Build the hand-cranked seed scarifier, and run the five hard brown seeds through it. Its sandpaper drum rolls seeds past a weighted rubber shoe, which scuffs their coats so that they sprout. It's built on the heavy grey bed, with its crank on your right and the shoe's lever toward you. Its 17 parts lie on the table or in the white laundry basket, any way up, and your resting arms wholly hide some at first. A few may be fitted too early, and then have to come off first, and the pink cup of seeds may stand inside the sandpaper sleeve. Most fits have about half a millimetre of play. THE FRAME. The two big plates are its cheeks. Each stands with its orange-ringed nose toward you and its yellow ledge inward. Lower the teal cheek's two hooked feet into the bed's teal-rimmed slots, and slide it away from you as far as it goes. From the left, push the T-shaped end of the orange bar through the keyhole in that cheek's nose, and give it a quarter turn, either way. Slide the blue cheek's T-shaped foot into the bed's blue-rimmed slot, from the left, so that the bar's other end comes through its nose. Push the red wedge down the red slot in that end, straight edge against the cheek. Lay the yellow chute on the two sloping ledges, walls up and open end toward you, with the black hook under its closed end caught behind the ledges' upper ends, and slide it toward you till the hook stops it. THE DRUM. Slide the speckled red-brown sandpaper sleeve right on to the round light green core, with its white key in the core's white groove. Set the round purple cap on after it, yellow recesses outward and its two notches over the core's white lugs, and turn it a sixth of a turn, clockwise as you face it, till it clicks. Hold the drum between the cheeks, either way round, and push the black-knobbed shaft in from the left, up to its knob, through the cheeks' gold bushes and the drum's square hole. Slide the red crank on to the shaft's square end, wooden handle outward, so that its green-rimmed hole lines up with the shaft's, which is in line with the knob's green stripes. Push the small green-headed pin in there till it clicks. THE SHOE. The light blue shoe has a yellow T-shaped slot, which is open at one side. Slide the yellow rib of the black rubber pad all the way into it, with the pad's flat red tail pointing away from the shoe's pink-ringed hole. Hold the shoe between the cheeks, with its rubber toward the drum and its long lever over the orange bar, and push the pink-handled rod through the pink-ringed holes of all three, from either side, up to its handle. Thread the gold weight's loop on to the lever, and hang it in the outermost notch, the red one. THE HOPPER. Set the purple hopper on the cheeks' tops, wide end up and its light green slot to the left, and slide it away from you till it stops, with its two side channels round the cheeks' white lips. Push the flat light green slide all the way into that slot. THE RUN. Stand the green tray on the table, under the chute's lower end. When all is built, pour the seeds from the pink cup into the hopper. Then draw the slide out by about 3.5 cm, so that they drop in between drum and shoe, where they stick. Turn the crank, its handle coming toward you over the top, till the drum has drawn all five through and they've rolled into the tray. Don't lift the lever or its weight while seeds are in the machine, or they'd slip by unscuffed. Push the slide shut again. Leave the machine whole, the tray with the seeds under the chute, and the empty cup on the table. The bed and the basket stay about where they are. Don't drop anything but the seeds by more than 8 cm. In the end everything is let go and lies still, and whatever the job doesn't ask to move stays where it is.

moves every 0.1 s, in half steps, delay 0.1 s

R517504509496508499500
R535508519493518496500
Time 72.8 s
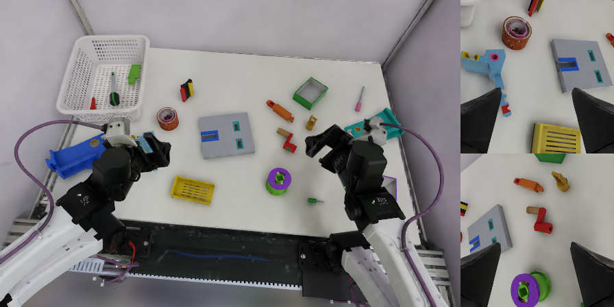C562 R566666348496541591585549482086 L451668347515532593594465497085

R558518530485528493500
R579516540482540490500
R569494536492534491500
R572484539494536489488
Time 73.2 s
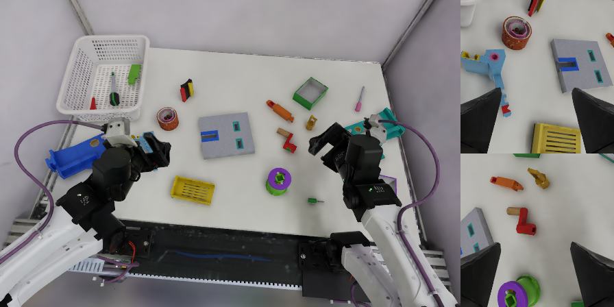C562 R573675351509554584584542465086 L451668347515532593594465497085

R579484540494538489488
R570478537497534489491
R577488539493538490491
R580496539490540487491
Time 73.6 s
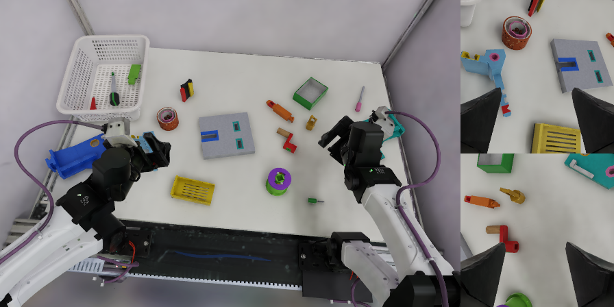C562 R581678355522560577580534451071 L451668347515532593594465497085

R572482536496536490494
R577486539493540487489
R585492538492542486490
R573490532493538487493
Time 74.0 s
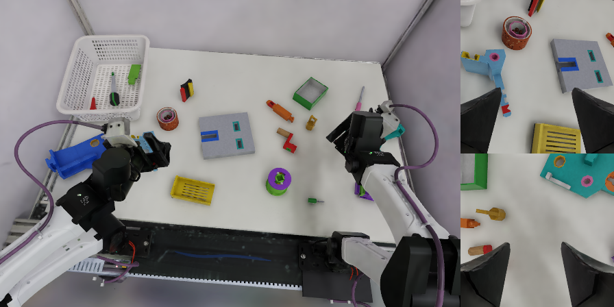C562 R590679360536564568573526437056 L451668347515532593594465497085

R580496530490540487500
R585496529489542486500
R576490526493538487500
R583498528489540486500
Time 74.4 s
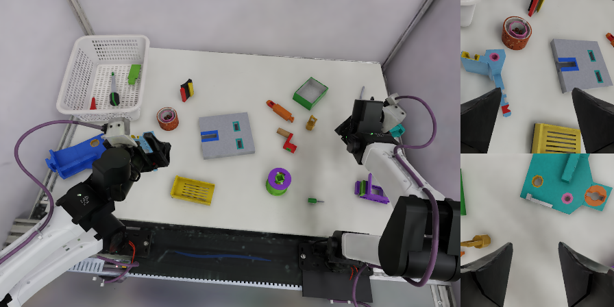C562 R600682365549567556563518425056 L451668347515532593594465497085

R586502525485544484500
R576494523489538486500
R578500522487540484500
R575500511486538486500
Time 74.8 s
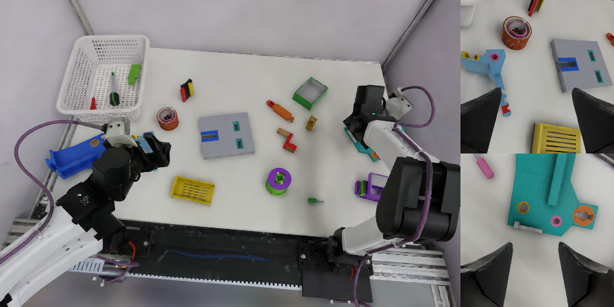C562 R608685369558569543552509415056 L451668347515532593594465497085

R569496511489534486500
R564502508490528487500
R555504499493522487500
R552502502494518489500
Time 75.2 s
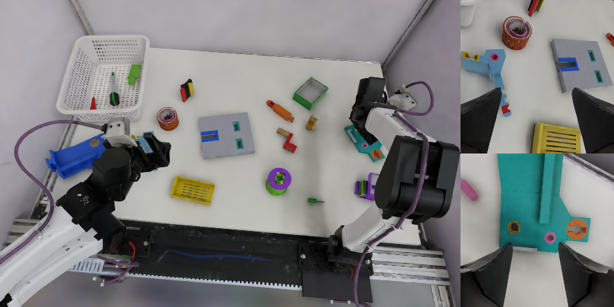C562 R615688372565569533543502410056 L451668347515532593594465497085

R549500505497516489500
R544494507500514489500
R538490507502510490500
R537488512504508490500
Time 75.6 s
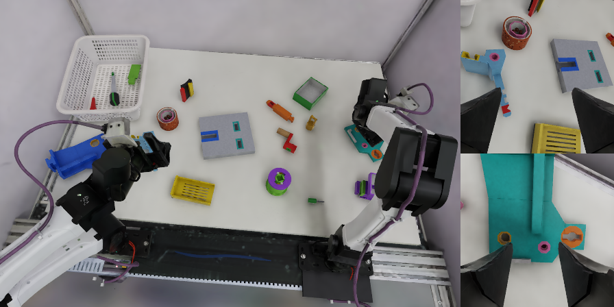C562 R618691371566570528540499408056 L451668347515532593594465497085

R537488514506508492500
R537490514506508492500
R532492513503506492500
R528488512503504492500
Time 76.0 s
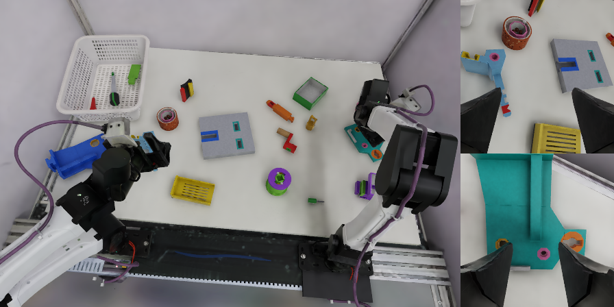C562 R621693372567569527538499408056 L451668347515532593594465497085

R525484512503504492500
R523480512503504492500
R523482509503504492500
R521482507503504492500
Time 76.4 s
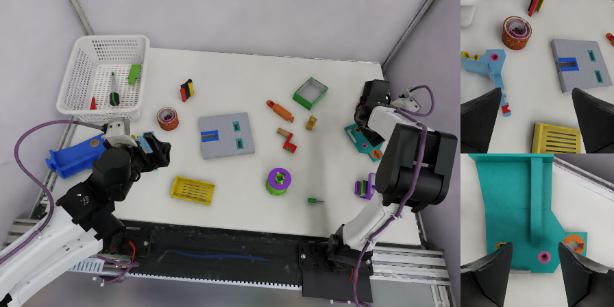C562 R621693372567569528538500408056 L451668347515532593594465497085

R521482507503504492500
R520484506501504493500
R516486504501504493500
R510492502
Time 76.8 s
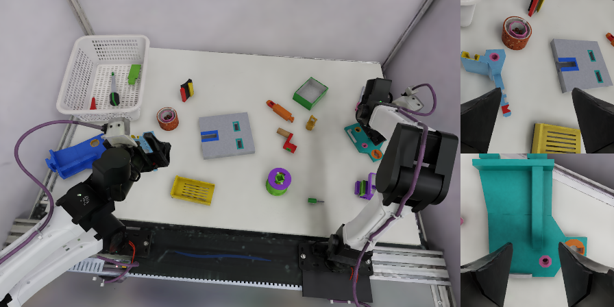C562 R623691374569567528537500407056 L451668347515532593594465497085

R503498497
hold
hold
hold
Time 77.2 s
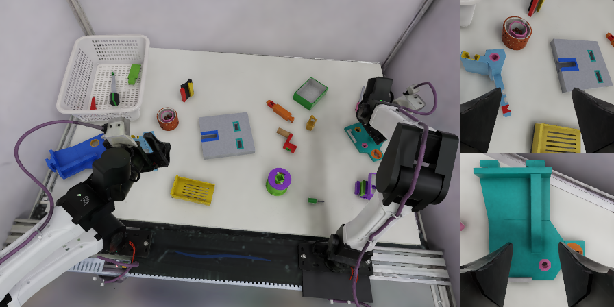C562 R624690374570566527536500407056 L451668347515532593594465497085

R497502500
R497502500
R497502500
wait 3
R506510503499498501484
R511518506500500500484
R518526510500498500489
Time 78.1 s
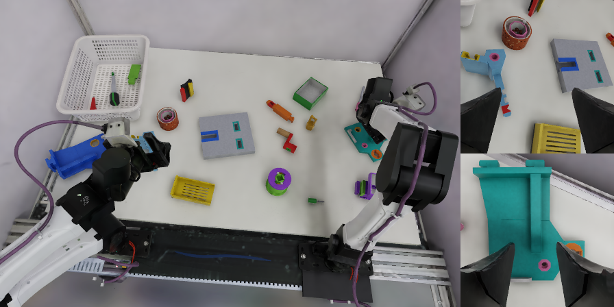C562 R624691374570566527537499407041 L451668347515532593594465497085

R524526513
R527522513
R525520514
R521518516504496501500
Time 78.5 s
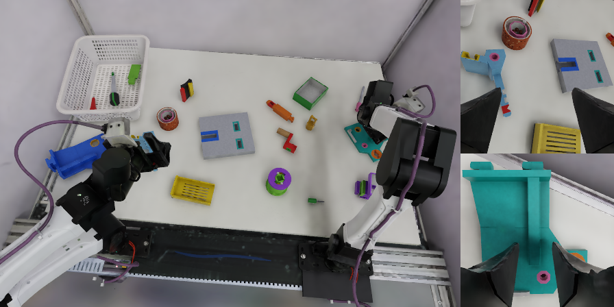C562 R628696374571565525536497407041 L451668347515532593594465497085

R520516517506496503500
R515512519506496503500
R513510516506496503500
R507504516506496503500
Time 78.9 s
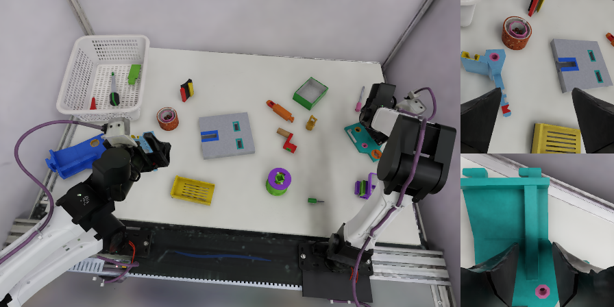C562 R631698375572565525535497406040 L451668347515532593594465497085

R503502514504496504500
R500502511504496504500
R498502510503496506500
R499502507503496506500
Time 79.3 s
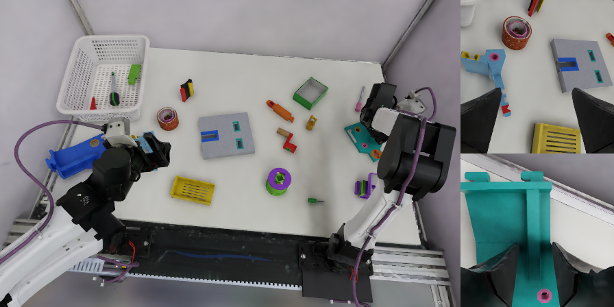C562 R632698376572564526535498407040 L451668347515532593594465497085

R499502507503496506500
R499502507501496504500
R499502504
R499502504501498501460
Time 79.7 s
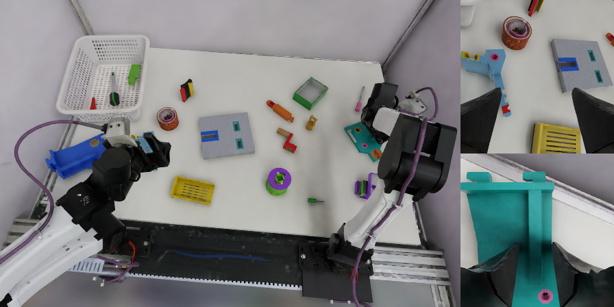C562 R632698376570566527537499407040 L451668347515532593594465497085

R499502501501498501460
R500502500500500500475
R499502499500500500487
R499502499500500500487
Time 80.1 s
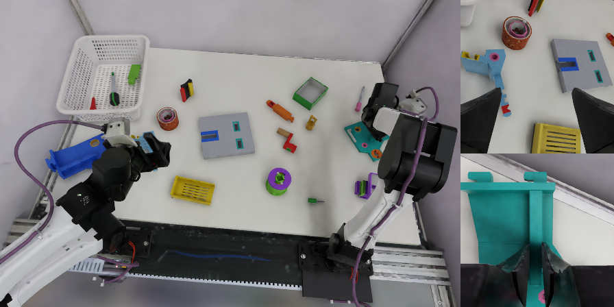C562 R632698377570566528537499407014 L451668347515532593594465497085

R499502499500500500487
R499488499
R499476499
R499456499
R499434499
R500426497
R501418499
R503424500507502496490
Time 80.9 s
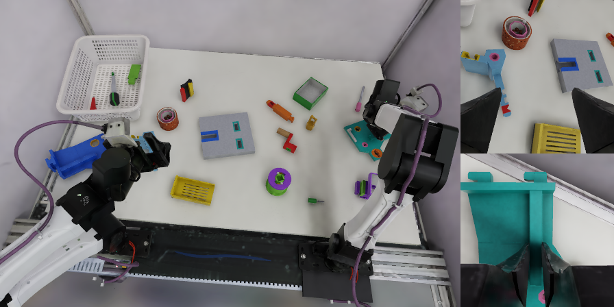C562 R631696376568569526538497408014 L451668347515532593594465497085

R506432503509502494490
R506442503509502494490
R506448503509502494490
R507448504510502493490
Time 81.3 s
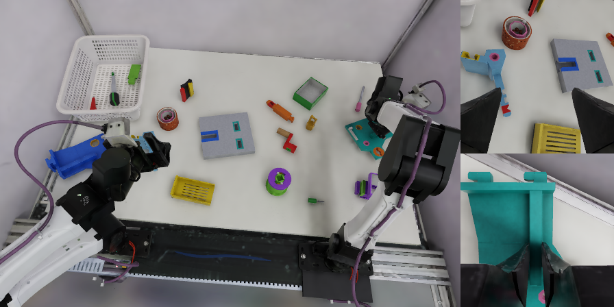C562 R630694376568569525538496408014 L451668347515532593594465497085

R508446506511504494490
R507448507511504494490
R508460506509504494490
R506482500504502496490
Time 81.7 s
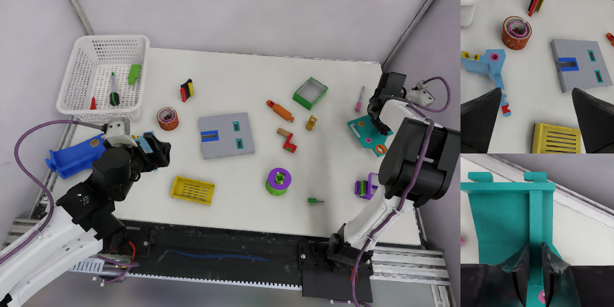C562 R631687377569567529538500408014 L451668347515532593594465497085

R503502494
R501512493
R503512492
R501512493
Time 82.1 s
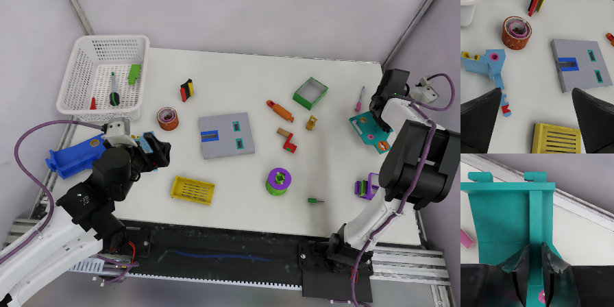C562 R631686378569566529538501408014 L451668347515532593594465497085

R501512493
R500512494
R500512494
R500512497
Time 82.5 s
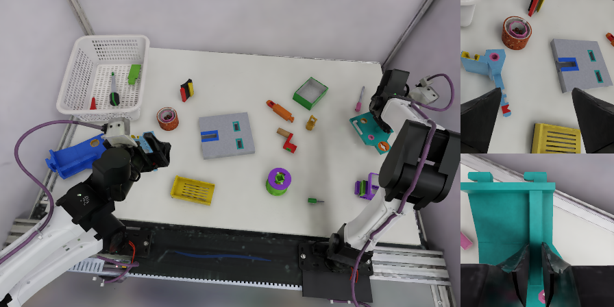C562 R631686377570566528538500407014 L451668347515532593594465497085

R500508500
R501506501
R500504503
R500504503
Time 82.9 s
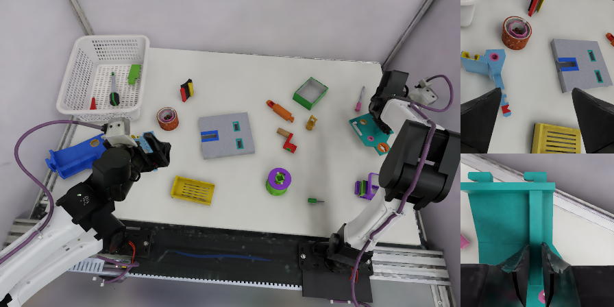C562 R631687377570566528538500407014 L451668347515532593594465497085

R500504503
R500504500
R500504500
R500504500
R500504500
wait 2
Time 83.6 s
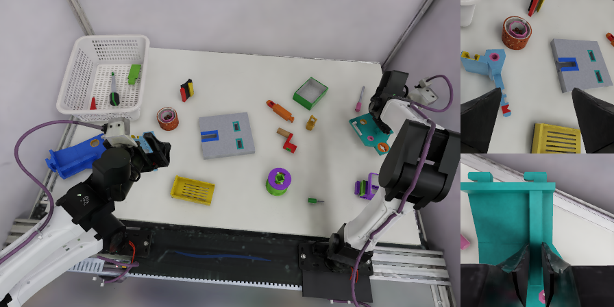C562 R631687377570566528538500407014 L451668347515532593594465497085

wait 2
R477492517503496509490
R454484536506492517490
R432472550507488527490
R415462561511484534490
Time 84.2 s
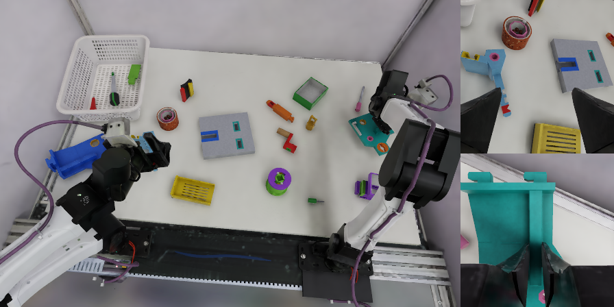C562 R630687378568568528538501407014 L451668347515532593594465497085

R400458561512482538490
R392462547508484543490
R391466537504484544490
R388466532502486545490
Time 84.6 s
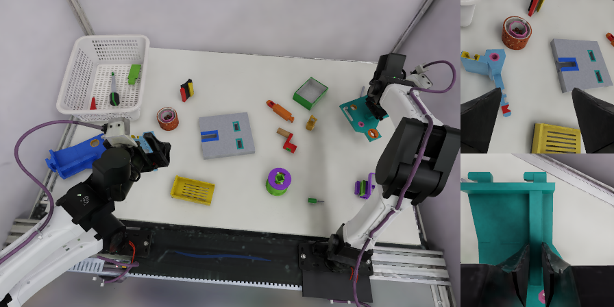C562 R619680387556574537543512411014 L451668347516532593594465497085

R409476519500488537490
R405476512498490538490
R401472508498490541490
R388464509498488544490
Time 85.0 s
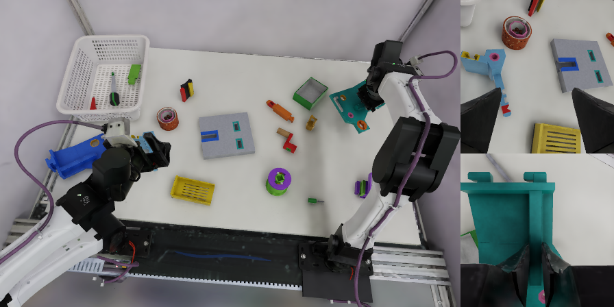C562 R609676390544581539544518412014 L451668347516532593594465497085

R405468509501490535490
R400468503498490538490
R397470495495492541490
R385460495495490544490
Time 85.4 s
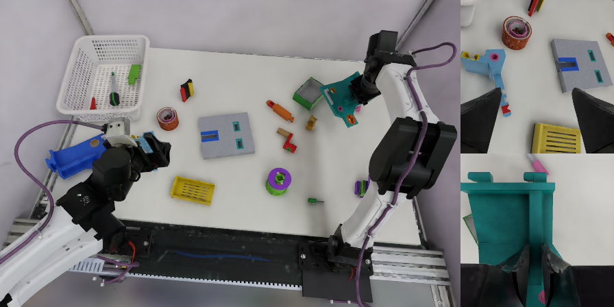C562 R599672392532586540544524413014 L451668347516532593594465497085

R376458490495490547490
R367460485494490551490
R370464479491492551490
R373470473487492552490
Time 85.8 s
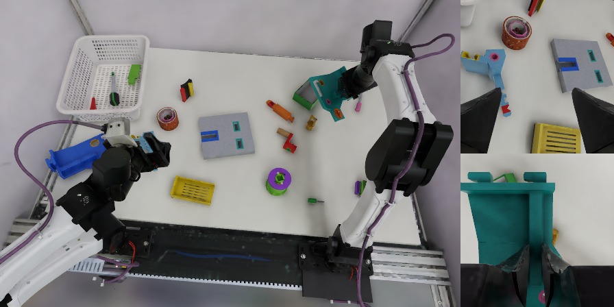C562 R585666392516590541542532415014 L451668347516532593594465497085

R372472469484494552490
R376474468485494551490
R373478465483494551490
R370480462481494552490
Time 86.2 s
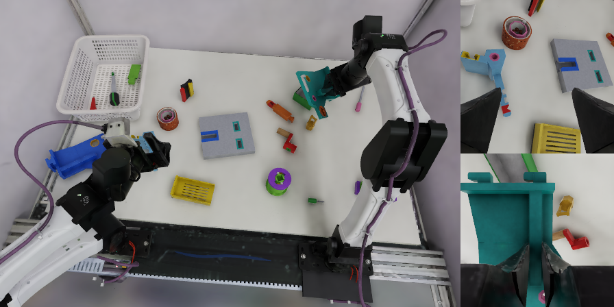C562 R572664390500593536538534414014 L451668347515532593594465497085

R379480465483496551490
R377486464480496551490
R376488459477496554490
R386492461477496548490
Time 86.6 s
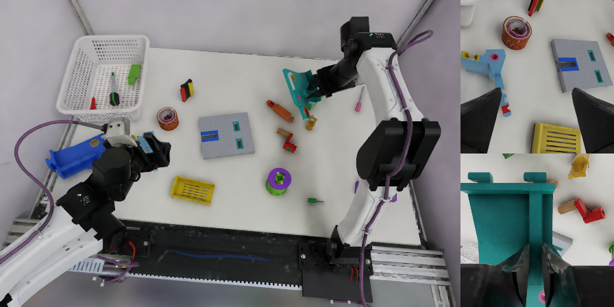C562 R558664387484594531532535412014 L451668347515532593594465497085

R383498455474496551490
R379504448470498552490
R392506450470498549490
R387506448467498549490
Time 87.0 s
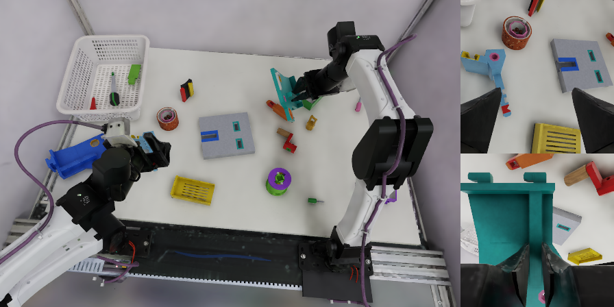C562 R548666384471593524528532409014 L451668347515532593594465497085

R386502449467498552490
R397500452470498546490
R394502444466498548490
R392500441463500551490
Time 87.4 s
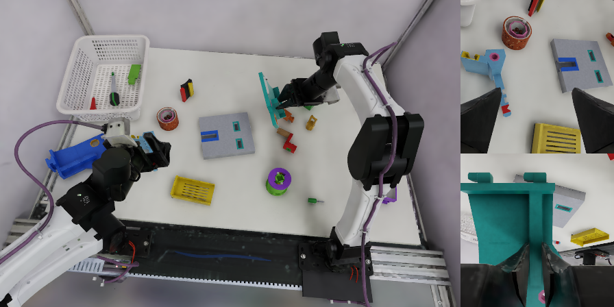C562 R535669379457589513523524406014 L451668347516532593594465497085

R406496447467500546490
R406494441463500548490
R407488443463500548490
R421484448467500541490
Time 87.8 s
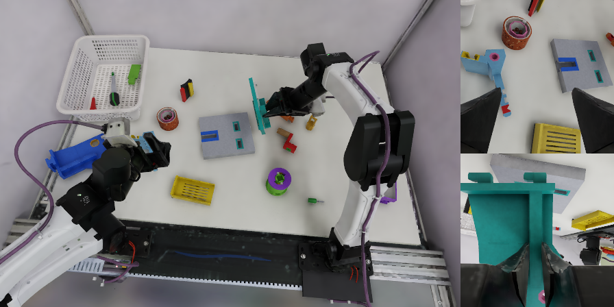C562 R526673373446584504518516403014 L451668347516532593594465497085

R424486446466498539490
R430486448467498538490
R440486453470498535490
R448494456473498532490
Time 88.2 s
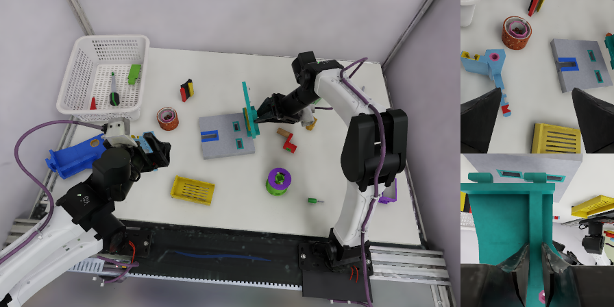C562 R519675369439579497517509402014 L451668347516532593594465497085

R455494463477498528490
R459494467479498527490
R462490470480498525490
R463488471481496524490
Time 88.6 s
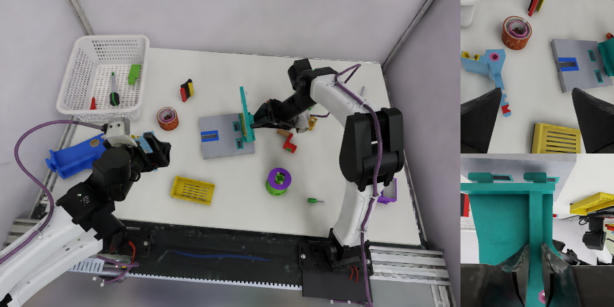C562 R517678368437577495516506401014 L451668347516532593594465497085

R468490470483496522490
R471492470483496522490
R471496470483496520490
R473496470481496518490
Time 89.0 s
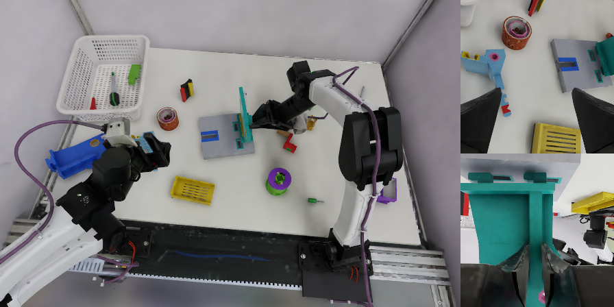C562 R516679368435575495516507401014 L451668347516532593594465497085

R476496470481496515490
R478496469481496515490
R478496469480496514490
R478496469482496513490
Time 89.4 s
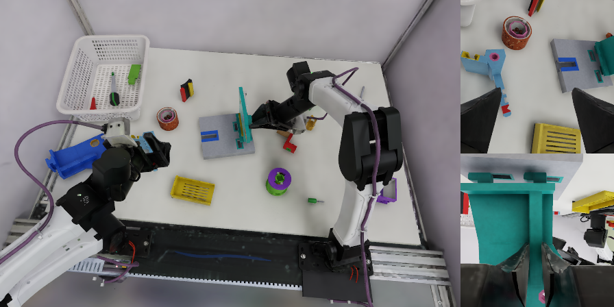C562 R516679368433574495516507401014 L451668347516532593594465497085

R478496469482496513490
R480496469482496513490
R482494473484496510490
R487494479489498508490
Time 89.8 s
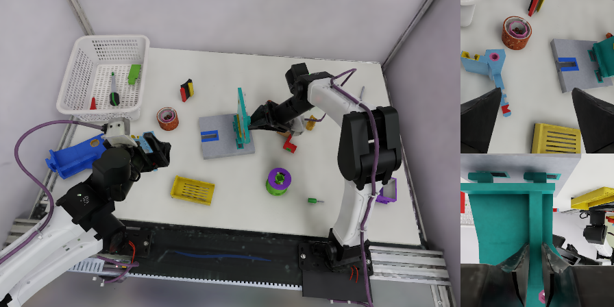C562 R514679366431572491517504401014 L451668347516532593594465497085

R494492486491500506490
R499492493
R501488501
R501488501
